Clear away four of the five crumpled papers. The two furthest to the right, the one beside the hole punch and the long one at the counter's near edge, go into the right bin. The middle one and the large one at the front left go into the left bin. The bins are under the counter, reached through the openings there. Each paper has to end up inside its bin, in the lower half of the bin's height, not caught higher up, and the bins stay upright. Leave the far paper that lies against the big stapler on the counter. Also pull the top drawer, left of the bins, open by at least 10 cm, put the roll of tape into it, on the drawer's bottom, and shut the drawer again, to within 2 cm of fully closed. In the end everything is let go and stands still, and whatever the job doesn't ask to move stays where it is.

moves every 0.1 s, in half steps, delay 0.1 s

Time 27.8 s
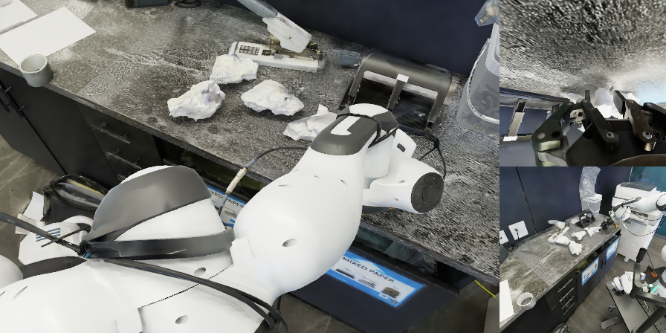C554 R558681393484564575402500480037e485585280

R495498495498500500468
R495498495498500500474
R495498495498500500476
R495498495498500500477
R495498495498500500477
R495498495
R495498495
R495498495
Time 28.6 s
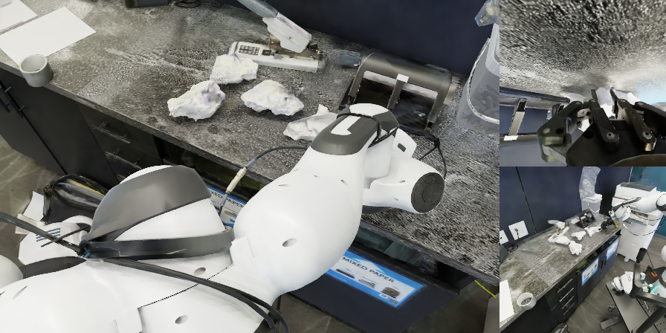C554 R558681393484564575402500480023e485585280

R497498495
R497500497
hold
hold
hold
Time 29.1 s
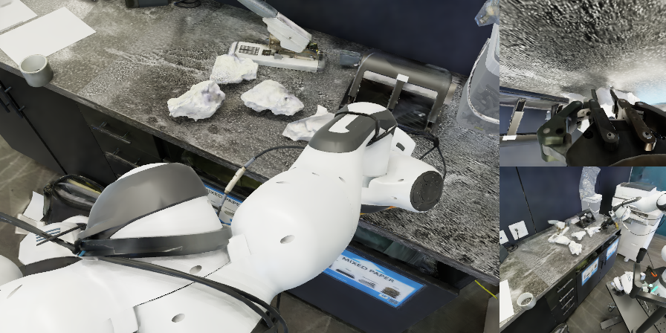C554 R558681392485564575402501479023e484584280

hold
R501466486
R500430471
R498432473
R492444480
R484468490501496506490
R482486500501496506490
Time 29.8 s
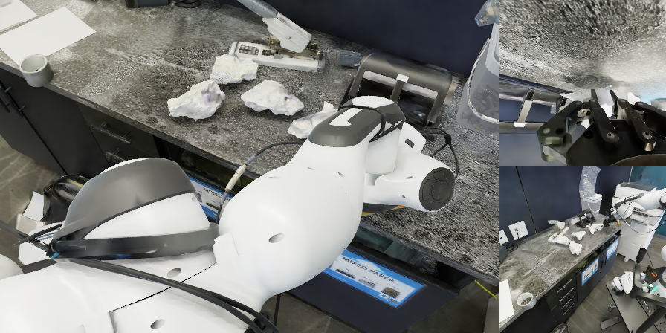C554 R560673388487565575402503481023e482579278

R485494505503496507490
R487496505503496507490
R493494505503498505490
R497492503
R502494502
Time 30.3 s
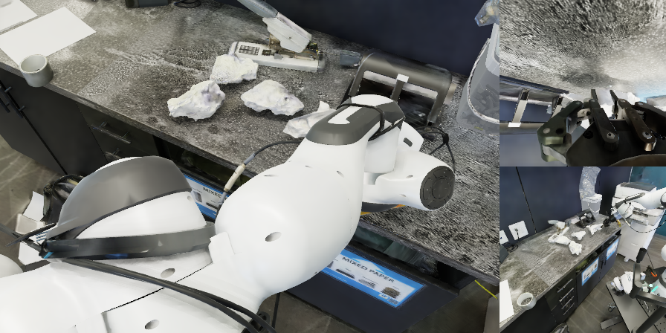C554 R557672388485565575402500480023e482578277

R502498502
hold
R503502503
R503502503
R503502503
R503502503
R503502503
R503502503
R503502503
R503500503
R503500503
R503500503
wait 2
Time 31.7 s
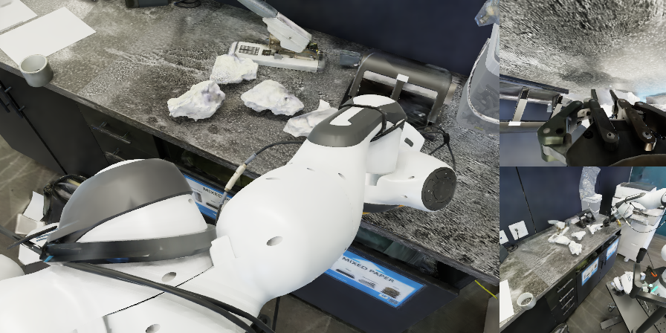C554 R557672388484564575402500480023e482578276

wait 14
R501500469498504500490
R499500438498508500490
R497500409498512500490
R492498416498510500490
R485494409497510497490
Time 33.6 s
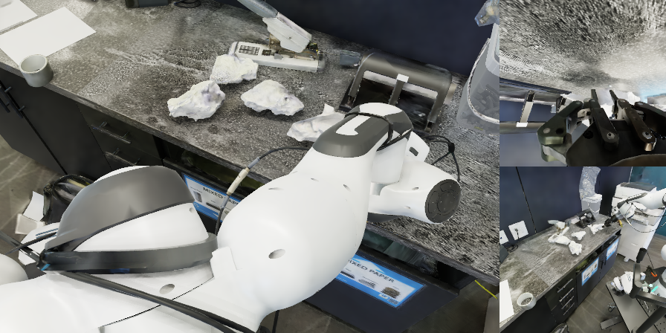C554 R559673383486563576401499483023e482577274

R479492407495510497490
R475492398495512497490
R475492417495510497490
R475492410495510497490
R473494408493512496490
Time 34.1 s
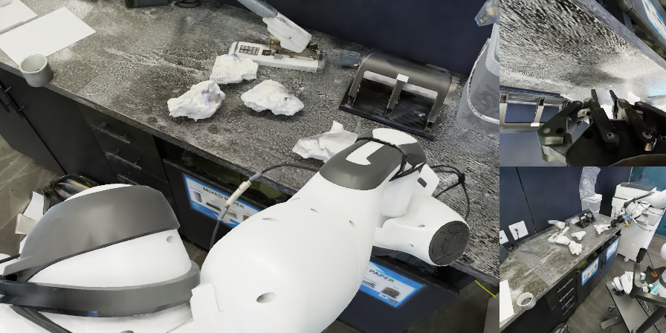C554 R560673368491563577401498489023e479572266

R473494398493512496490
R473494416493510496490
R474494412493510496490
R475494409493512496490
R475494400493512496490
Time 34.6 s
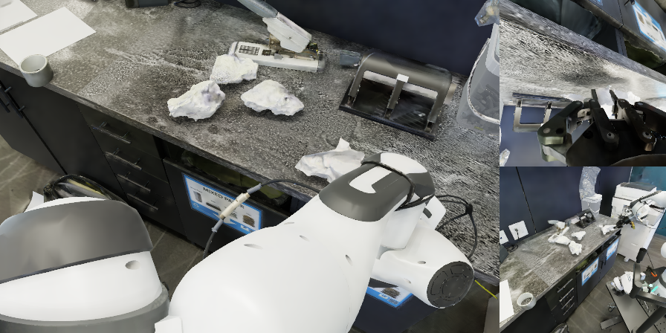C554 R559672353496564577400498496023e474566259

R475494417493510496490
R476494413493510496490
R475492410495510497490
R474492402495512497490
R475492419495510497490
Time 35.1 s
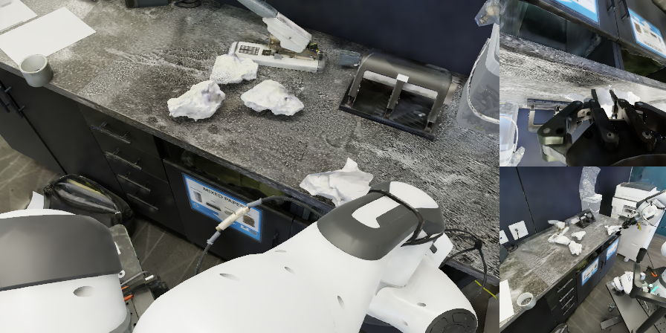C554 R559672338501565576400499503023e469562254

R473492416494510499490
R472492414494510499490
R470492405494510499490
R470490422494508499490
R470496420494508499490
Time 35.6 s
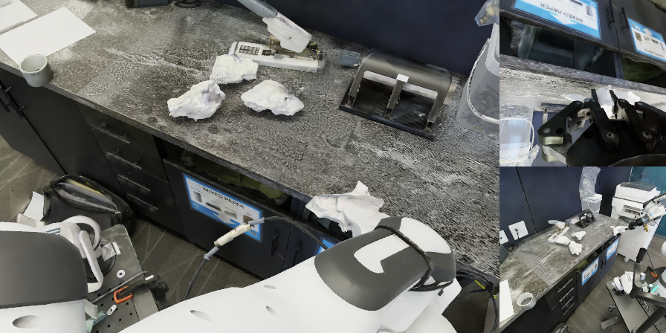C554 R560673322508566575401499511023e464558250

R471502418496508501490
R471504418496508501490
R474528421496506501490
R477548429496504499490
R478550450
